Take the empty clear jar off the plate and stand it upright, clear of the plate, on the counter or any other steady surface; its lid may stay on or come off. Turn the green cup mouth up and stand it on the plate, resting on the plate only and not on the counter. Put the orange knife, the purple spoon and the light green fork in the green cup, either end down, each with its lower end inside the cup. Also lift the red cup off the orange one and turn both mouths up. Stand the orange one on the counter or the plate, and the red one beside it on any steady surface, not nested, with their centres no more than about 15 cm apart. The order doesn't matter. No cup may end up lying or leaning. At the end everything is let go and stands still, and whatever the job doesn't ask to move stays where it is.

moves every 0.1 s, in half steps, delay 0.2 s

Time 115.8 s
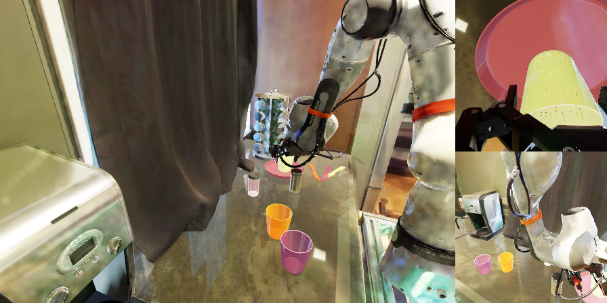C522 R569611490497591542400500492088e593473392

hold
R503476490
R503450484
R503424478
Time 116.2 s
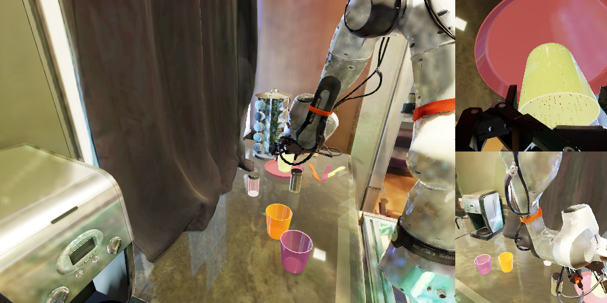C522 R569609490497591542400500493088e594471390

R506406470
R508412468
R508426466
R512438471496500500500
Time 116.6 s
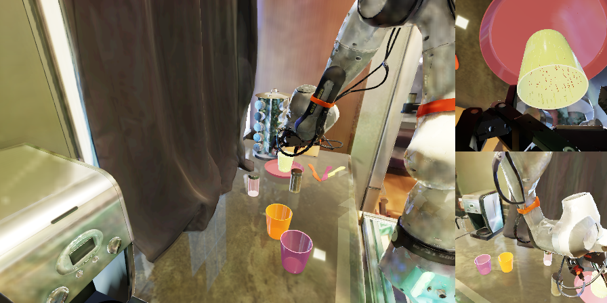C522 R568598490497590543400501493088e598467384

R515444475
R540474492486504499469
R566500506478506501469
R595534523466510500471
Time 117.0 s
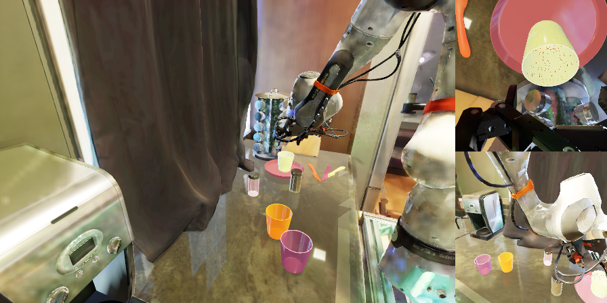C522 R570588487498591541400501494086e603463377

R612556542460512500481
R615566558460514500490
R611574568460514502500
R591574567464512502500
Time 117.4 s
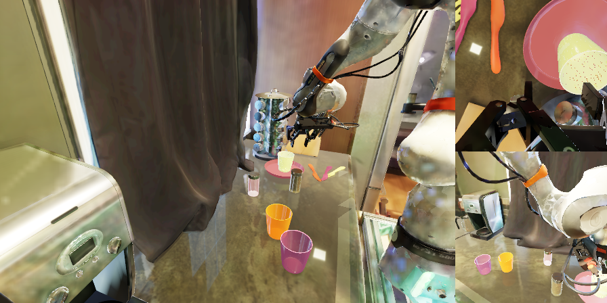C522 R587591488501597523400501501057e605464379

R575570562470510502500
R551558555478506503500
R536550546484504503500
R524558537488504503500
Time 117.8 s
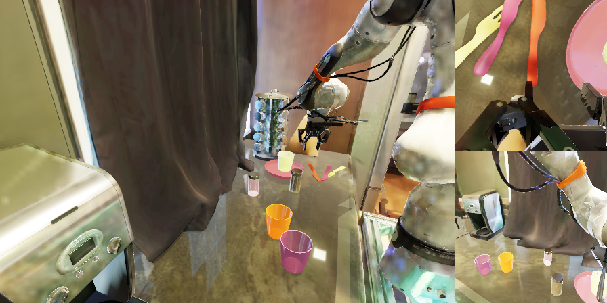C522 R601599494502600506400501507057e606469390

R520570533490504501500
R513588527494502502500
R509604524
R505598522
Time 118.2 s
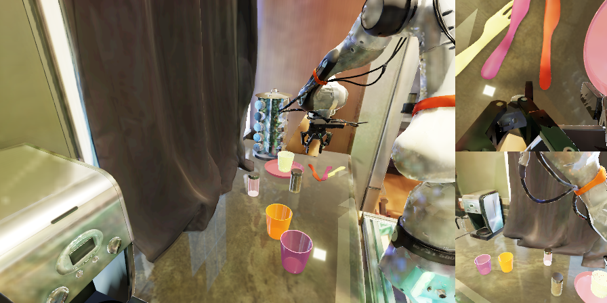C522 R605605496501600500400501509057e606474397

R503588524
R503572524
R503558524
R503548522
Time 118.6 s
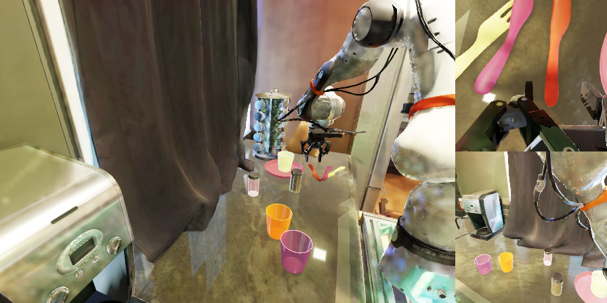C522 R605616496501600498400501509057e606478403

R503542522
R503534522
R503528522
R503524522
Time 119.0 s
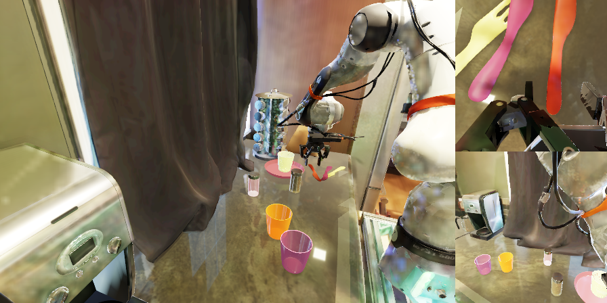C522 R605620496501600498400501509057e606481405

R503522520
R503520516
R503516510
R502510506
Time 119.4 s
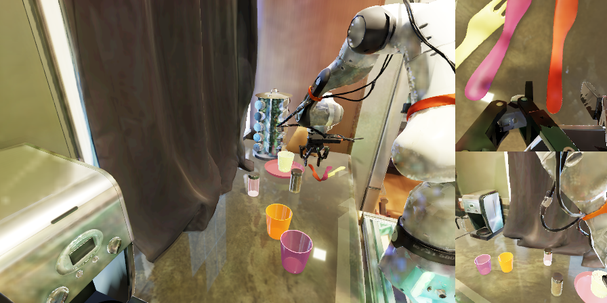C522 R605622498500600499400500509057e605482406

hold
hold
R502496498
R502496496
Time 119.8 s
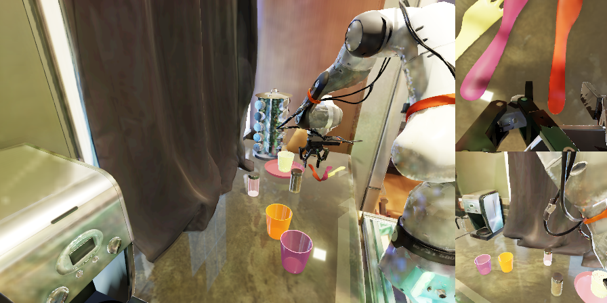C522 R605623499500600500400500509057e605483408

R502496496
R502496496
R502496496
R500496496
R500496496
R498496496
R498496496
R498496496498500500460
R498496496498500500460
R498496496498500500460
R500500494498500500460
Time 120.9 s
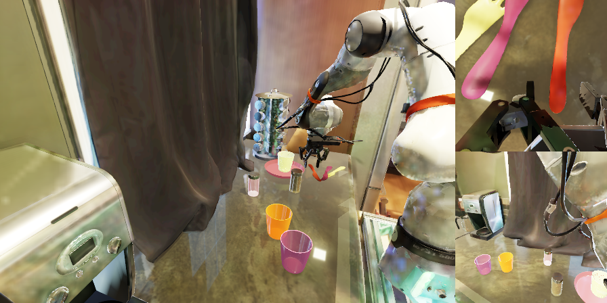C522 R605623499500600500400500509050e605483408

R500502494498500500464
R500502494498500500473
R498504494498500500483
R498504496498500500484
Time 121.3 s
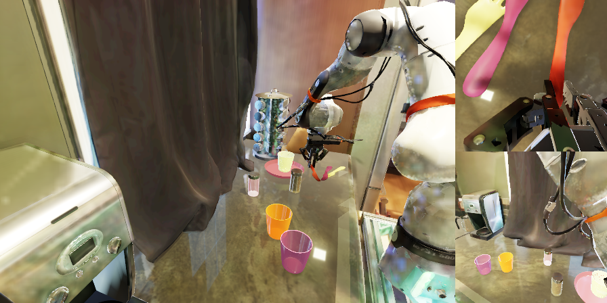C522 R606622499500600500400500509017e605483407

R498504496498500500484
R498504496
R500504498
R500504498
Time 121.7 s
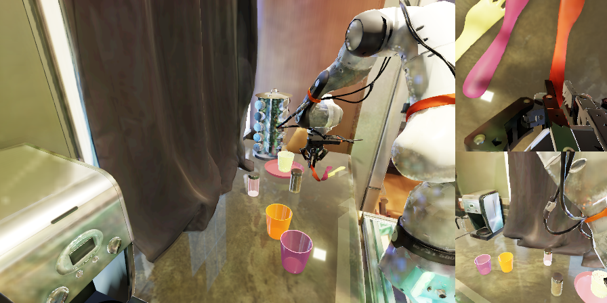C522 R605622499500600500400501509016e605483407

hold
R502488508
R501474516
R501440518
R503406524
R501390522508504498490
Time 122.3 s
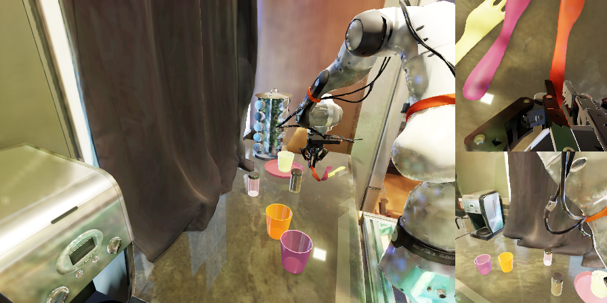C522 R605621498500600498400501509016e605482406

R497386520512508499490
R495404512514510497490
R494426504512514497490
R490428497516518495490
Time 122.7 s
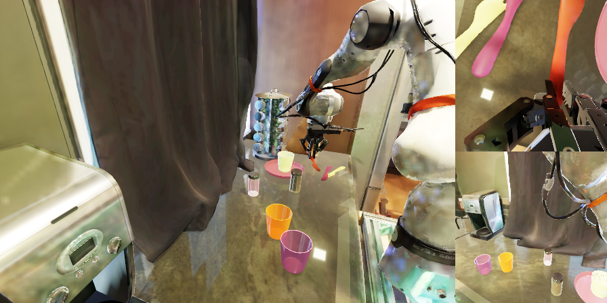C522 R604608502500600501400500510016e605478402

R488422497520522493490
R482396503530528492490
R474374507539534488490
R466354508545538486490
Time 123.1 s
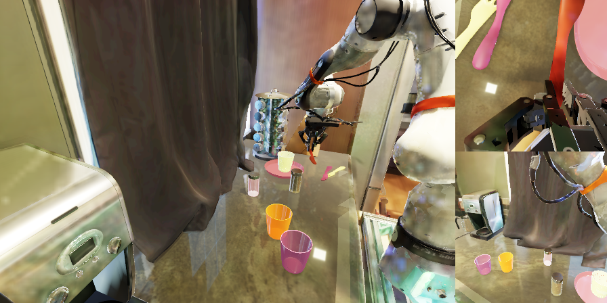C522 R602600502501600505401500517016e604473396

R459342510551538485490
R455340512553538483490
R455344514553538483490
R455344518553538481490
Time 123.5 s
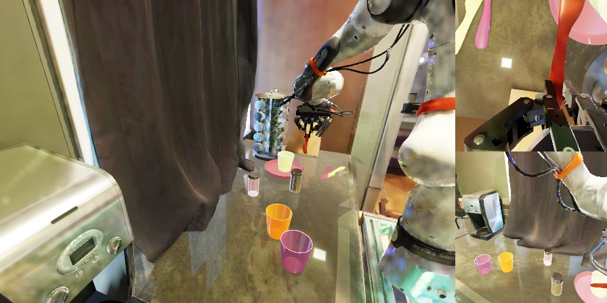C522 R595578504514596526407504536016e603466383

R453344520553538479490
R455356518553538475490
R455362520554538471490
R457418510556534467490
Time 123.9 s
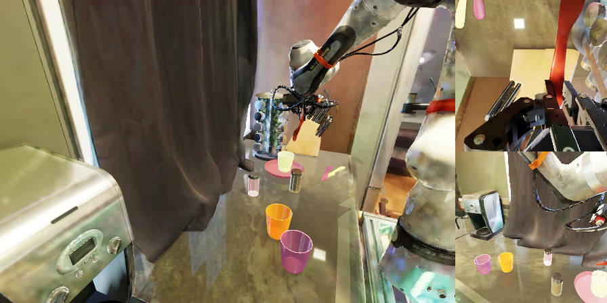C522 R588558505531585543416504554016e604462373

R458470498558530465490
R463526486554524465490
R465566476550518465490
R469572478542512470490
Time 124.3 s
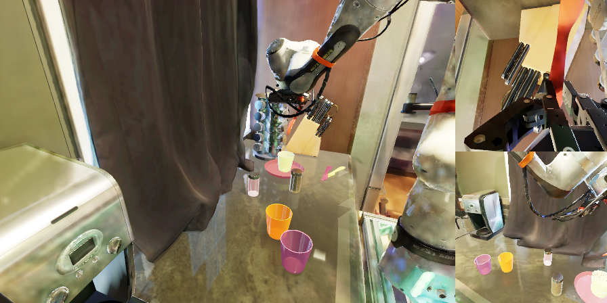C522 R584550503554564555427504568016e600462371

R473566485535508476490
R476536499525502485490
R481512509516498493490
R485494515512496499490
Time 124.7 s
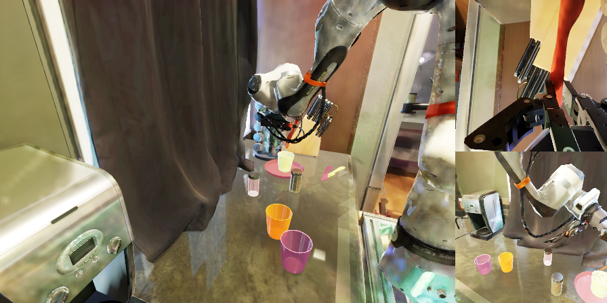C522 R581562497567546558433504574016e593464375

R485486517510494503490
R485486517508494502490
R483486517508494502490
R485490515506494502490
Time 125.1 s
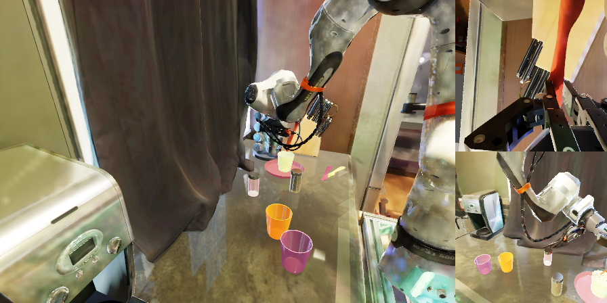C522 R582562497568543559434503575016e591465377

R487494511
R492500506
R496502504
R500504502
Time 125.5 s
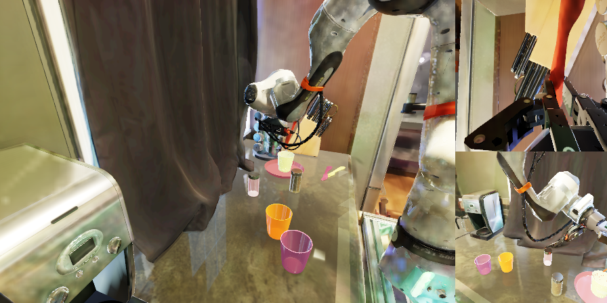C522 R580560499567541562432500573016e591465377

hold
hold
hold
hold
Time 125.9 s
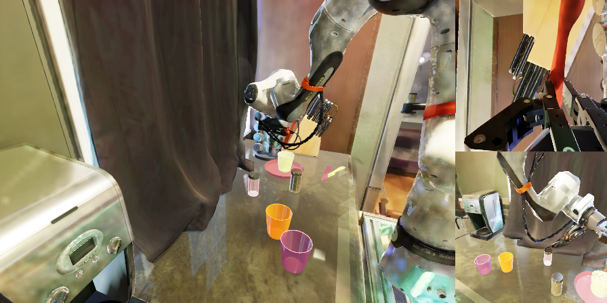C522 R580561499566542562432500573016e591465377

hold
R500524496
R502548494
R502570492
R504588492
R504594492
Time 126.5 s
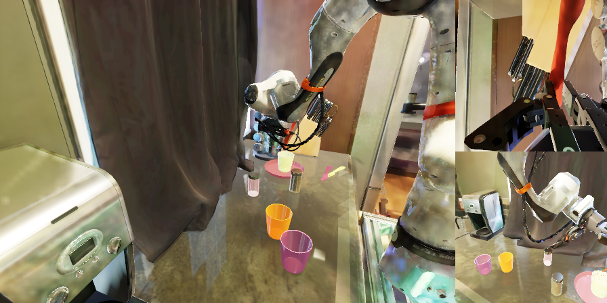C522 R579564499566542562431500573016e590466378

R504594492
R504580494
R504568496
R502552498
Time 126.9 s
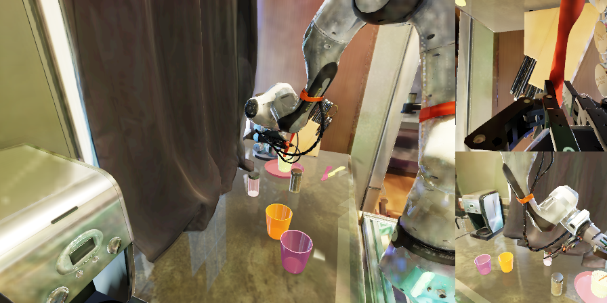C522 R580577498566542562431500573016e587469382

R500542500
R500536502
R498534502
R498526504
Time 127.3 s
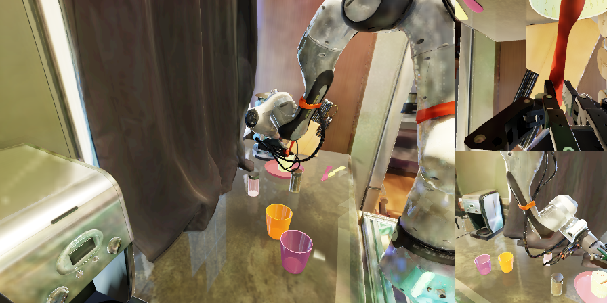C522 R580583497566543562431500573016e584472385

R498518506
R498512506500502500524
R498508508500502500524
R498506508500502500524
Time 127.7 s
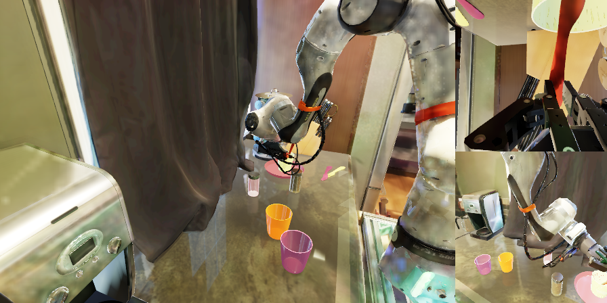C522 R580586496566543562431500573016e583473386

R500508506500502500516
R502508504500502500507
R502506502
hold
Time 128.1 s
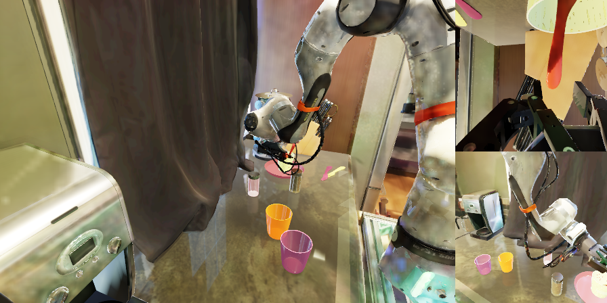C522 R580586497566542562432500573041e583473386

hold
R502498498
R502498496
R502498496
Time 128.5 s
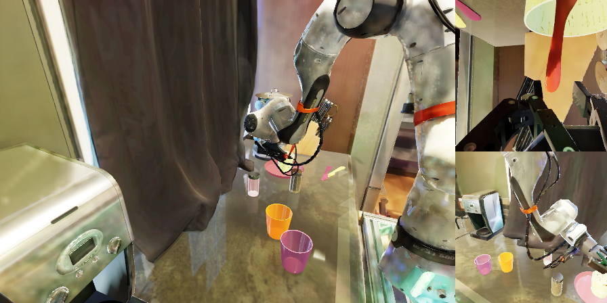C522 R580587498566542562432500573040e582474387

R502498496
R502498496
R502498496
R502498496
R502498496
R502498498
R502498498
R500498498
hold
R500498498
R500498498
R500498498
R500498498
hold
R487474483
R474452469498498502500
R482440461483496515494
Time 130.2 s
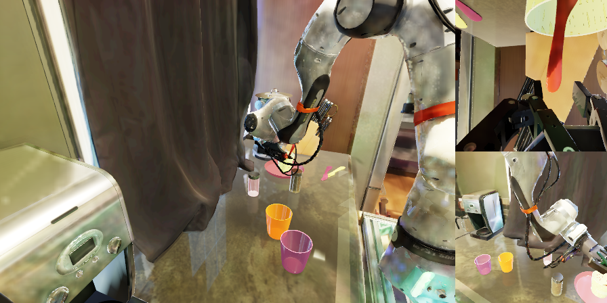C522 R580586498566543561432500574040e583473386

R496432454471492526494
R534450466456488542500
R567470480447484551500
R593486491445484551500
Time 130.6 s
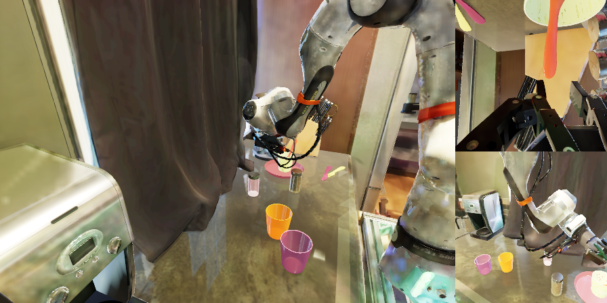C522 R576579493560556557431500573034e589468380

R600496495449482547500
R590502495456482540500
R578506494460480534500
R574510496464480530500
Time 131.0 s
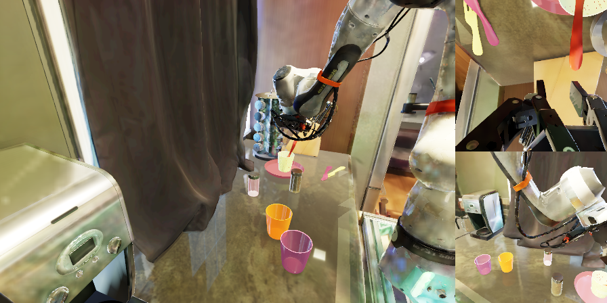C522 R591577494538583541427500569034e602462374

R574512498464480528500
R584524502465480526500
R592534507465480524500
R601566513465478522500
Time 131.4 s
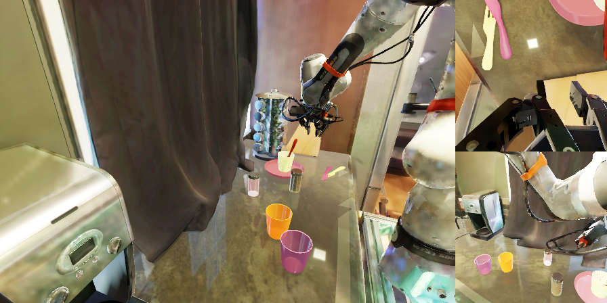C522 R603578492520594526422500563034e607462374

R605598518461478522500
R597630521463480518500
R587650525467482514500
R559652527474486509500
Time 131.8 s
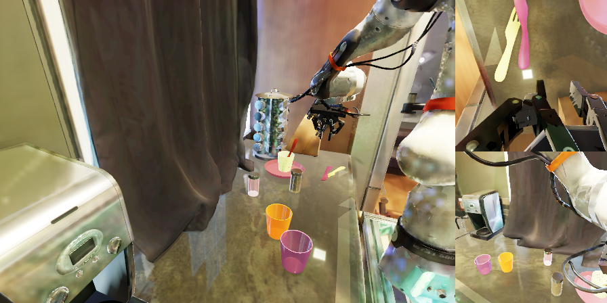C522 R618587491505599511417498556034e609465381

R533648524480490507500
R511630523486492503500
R499614522492494502500
R497578522
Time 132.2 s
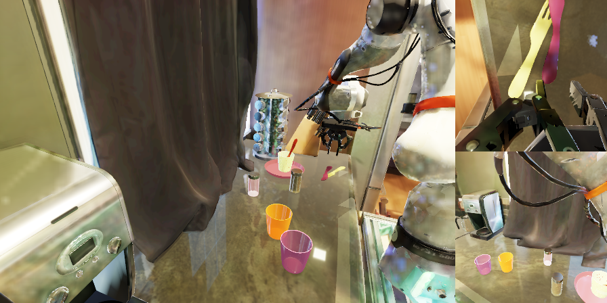C522 R626605492501600502415500552034e609472394

R499548518
R501524518
R503512516
R503510514
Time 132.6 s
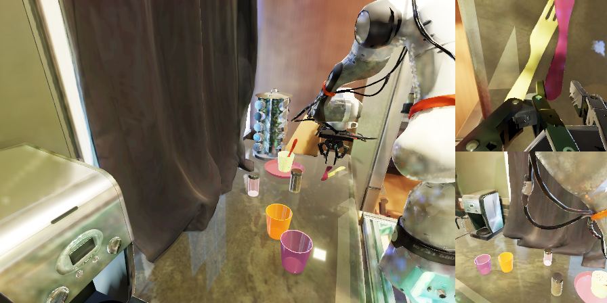C522 R626616493502600499414502551034e608477402

R501512510
R502514506
R502512504
R500508502
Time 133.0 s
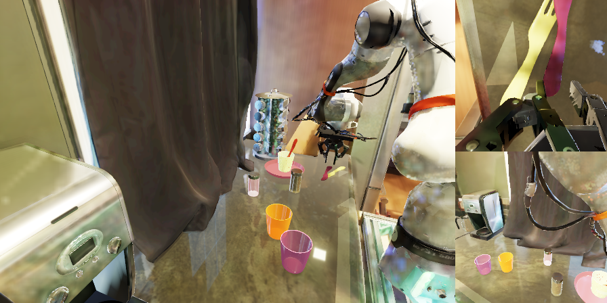C522 R626616494501600500414501550034e609478403

R498504502
hold
R498496498
R500496496
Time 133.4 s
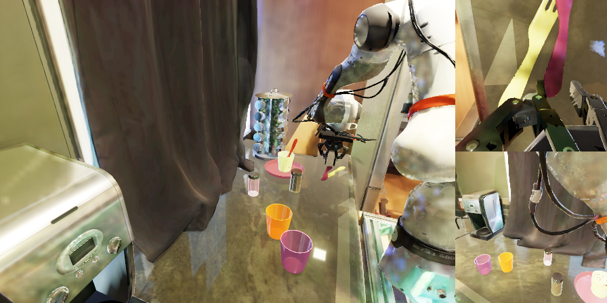C522 R626617495501600499414501550034e609479404

R500496496
R500496496
R500496496
R500496496
R500496496
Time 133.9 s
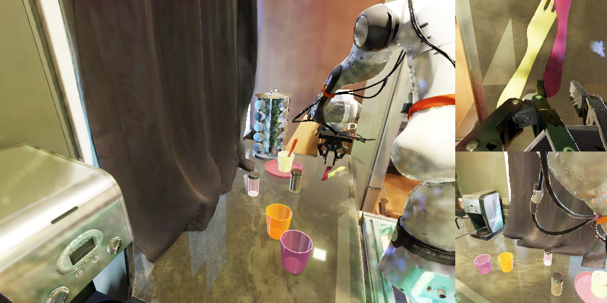C522 R626617495501600499413501550034e609479404

R500496498
R502506496500504500500
R504514496500506502500
R504522494500506500500
R506530494
R504532494
R502534498
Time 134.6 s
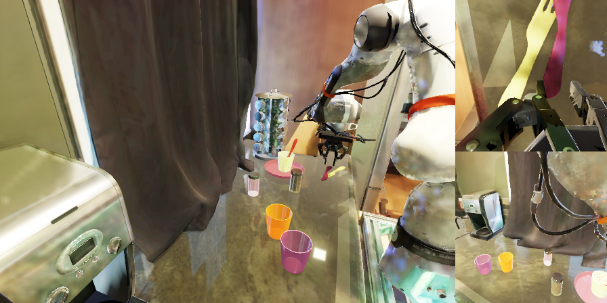C522 R626618495500600499414501552034e609480404

R502526502
R502520504
R502516508
R502512508
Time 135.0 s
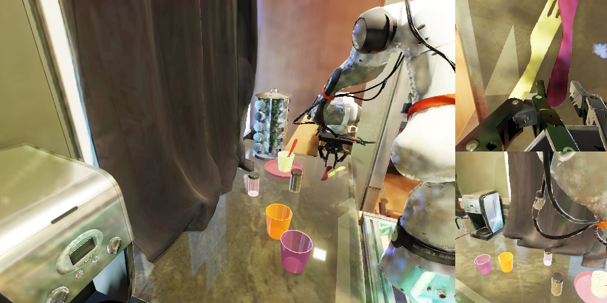C522 R626621493500600497415502552034e609481405

R502512508
R502512508
R500512506
R498510504
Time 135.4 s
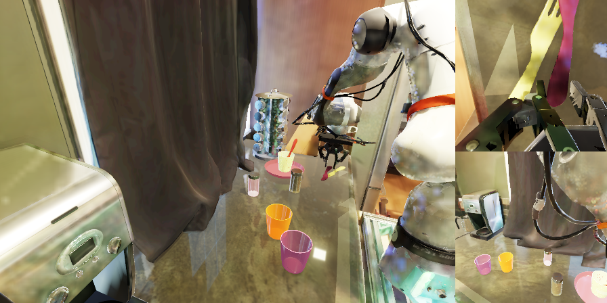C522 R627621494500600498415501552034e609481406

R498506502
hold
hold
hold
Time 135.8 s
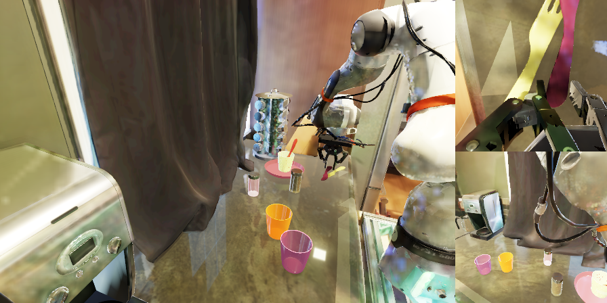C522 R627623495501600499415501552034e609482406

R500498498500502500466
R500498498500502500466
R500498498500502500469
R500500496500502500477
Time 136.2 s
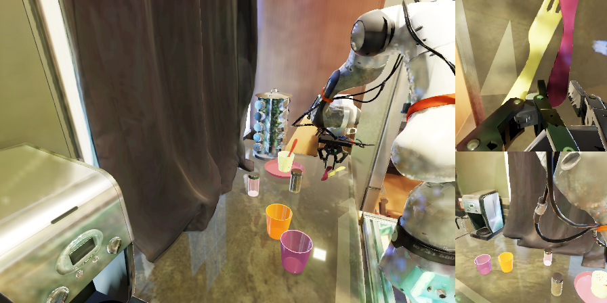C522 R626622495501600499415501552023e609482406

R500500496500500500478
R500500496500500500478
hold
hold
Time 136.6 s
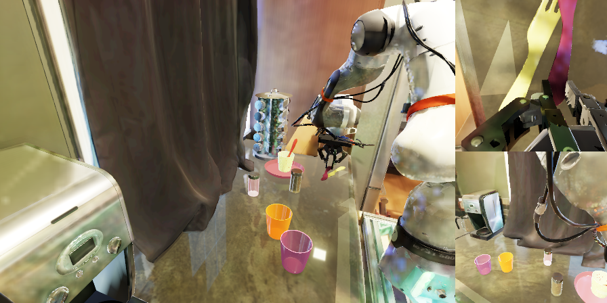C522 R626622495501600499415501553022e609481406

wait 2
R500472496
R502444496
R500408496
R500376494
R497372490
R491380485500500496490
R487406483500502494490
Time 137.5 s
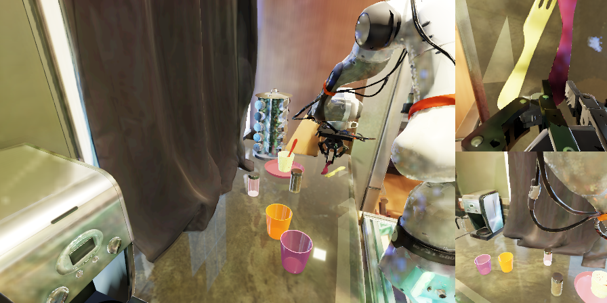C522 R626611496499600501415499553022e609477401

R483432481502502492490
R475436483505504488490
R471430486507506486490
R454408494515508483490
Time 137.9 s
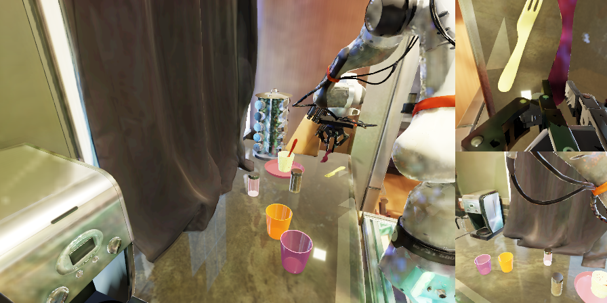C522 R623599496500600504416498555022e609471393

R444386501521512479490
R430368506531514474490
R419358510536514472490
R415358514540514468490
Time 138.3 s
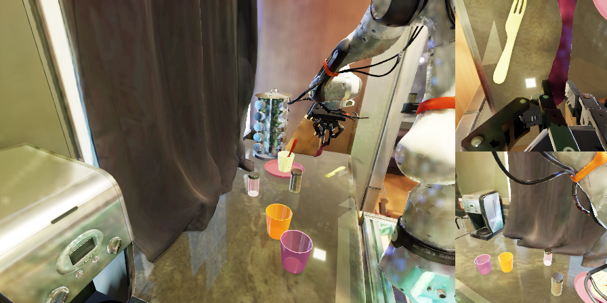C522 R615586497510599512420501559022e607466385

R415362518542514468490
R419364522544516464490
R421366524542518462490
R427384516544518458490
